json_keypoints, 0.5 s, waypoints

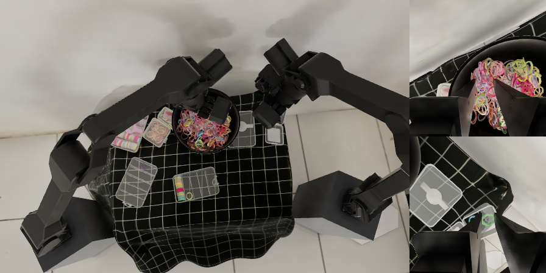R 292 -214 47, 13 11 -98, 68 -74 0, 15. L 294 6 64, 14 -7 -99, -46 -89 0, 27. Camera -2 6 829, 27 -2 -96, -9 -100 0
{"right": {"points": [276.0, -227.5, 165.3, 279.8, -201.0, 47.0, 303.4, -226.6, 47.1]}, "left": {"points": [276.5, 14.6, 182.3, 283.1, -15.1, 63.9, 304.5, 26.4, 63.9]}}

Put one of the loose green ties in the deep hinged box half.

{"right": {"points": [277.0, -228.5, 159.1, 282.8, -204.7, 40.8, 301.9, -225.6, 40.9]}, "left": {"points": [277.7, 13.9, 178.5, 284.6, -15.6, 60.0, 305.7, 25.6, 60.1]}}
